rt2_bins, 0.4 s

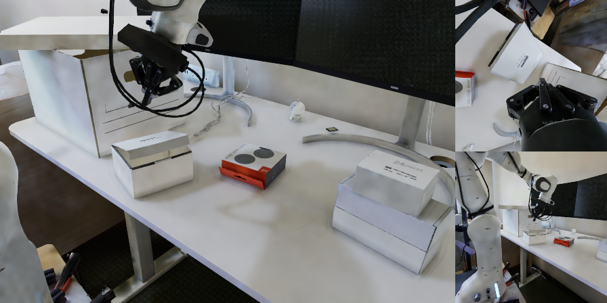R 387 187 180, -18 39 -90, -46 78 43, 0. Camera -13 -528 472, 59 65 -48, 74 -67 0

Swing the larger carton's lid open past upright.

0 147 104 115 95 167 104 254
